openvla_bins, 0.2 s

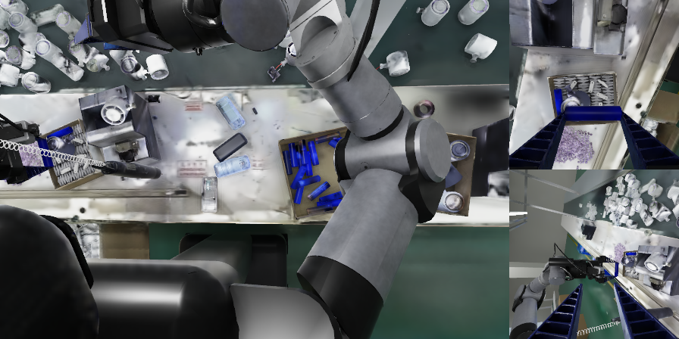R -233 -186 436, -89 -7 45, 45 -18 87, 44. L -503 -38 712, 28 -2 96, 32 95 -7, 70. Camera 855, -6 -10 -99

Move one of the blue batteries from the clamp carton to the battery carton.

128 128 128 128 128 128 109 146 108 116 137 140 123 72
